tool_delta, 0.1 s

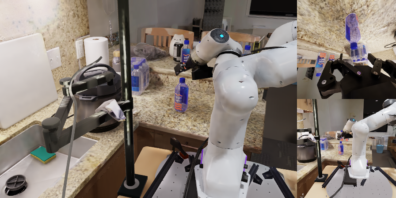R 179 456 1254, -26 68 68, -93 0 -36, 88. Camera 823, 0 43 90, 100 0 0

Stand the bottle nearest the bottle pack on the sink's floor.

R503500500500500500500
